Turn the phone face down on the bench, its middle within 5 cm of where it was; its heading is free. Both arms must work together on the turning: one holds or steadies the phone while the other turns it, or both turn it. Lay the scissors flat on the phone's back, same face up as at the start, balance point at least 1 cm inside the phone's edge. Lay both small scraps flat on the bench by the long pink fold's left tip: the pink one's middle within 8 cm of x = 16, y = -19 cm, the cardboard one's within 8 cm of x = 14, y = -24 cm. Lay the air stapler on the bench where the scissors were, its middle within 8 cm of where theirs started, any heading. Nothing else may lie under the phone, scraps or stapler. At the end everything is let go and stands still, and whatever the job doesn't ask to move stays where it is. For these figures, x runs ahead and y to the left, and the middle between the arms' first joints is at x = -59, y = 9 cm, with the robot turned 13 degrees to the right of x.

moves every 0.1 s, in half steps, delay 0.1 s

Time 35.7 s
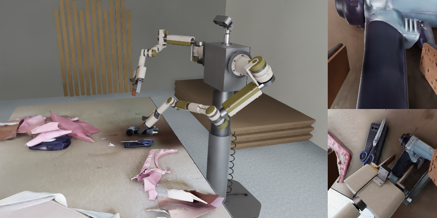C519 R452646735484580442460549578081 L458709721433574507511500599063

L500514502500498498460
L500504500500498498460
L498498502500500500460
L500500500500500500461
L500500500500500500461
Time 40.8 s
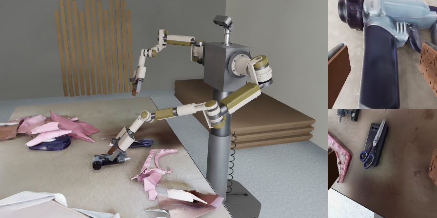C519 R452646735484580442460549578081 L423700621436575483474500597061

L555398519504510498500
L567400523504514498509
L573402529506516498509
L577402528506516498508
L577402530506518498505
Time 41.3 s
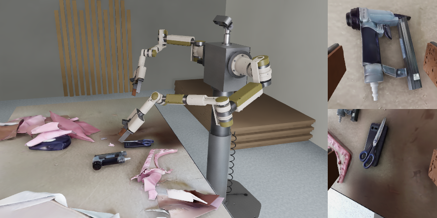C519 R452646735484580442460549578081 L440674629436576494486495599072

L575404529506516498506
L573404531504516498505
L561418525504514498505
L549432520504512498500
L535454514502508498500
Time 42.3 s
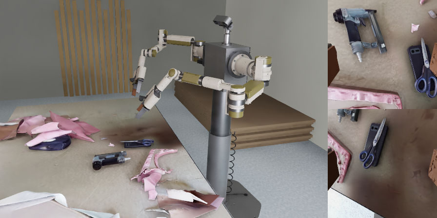C519 R452646735484580442460549578081 L462646639438578509503491599082

hold
hold
hold
hold
hold
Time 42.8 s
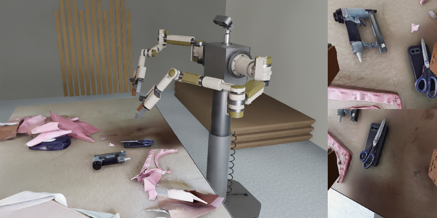C519 R452646735484580442460549578081 L462646639438578509503490599082

hold
hold
hold
hold
hold
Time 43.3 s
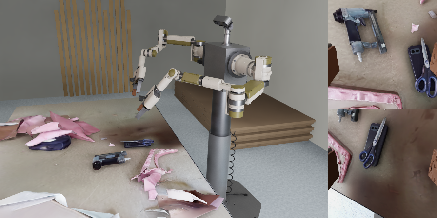C519 R452646735484580442460549578081 L462646639438578509503490599082

done
